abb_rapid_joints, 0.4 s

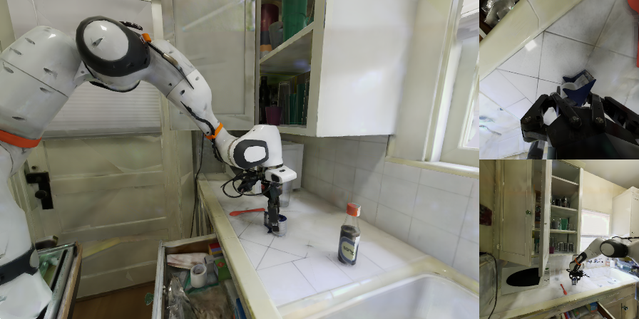R joints 0 35 -11 -103 2 145 38, 669 -138 34, 9 -10 -99, 76 65 1, 60. Camera 209 -572 390, 56 80 -20, 82 -57 0
MoveAbsJ [-0.2,34.8,-11.3,-103.3,2.3,144.7,37.6], vmax, fine, tool0;
g_MoveTo 59.9;

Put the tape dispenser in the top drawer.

MoveAbsJ [0.6,29.3,-12.1,-104.9,1.3,140.2,38.0], vmax, fine, tool0;
g_MoveTo 20.6;
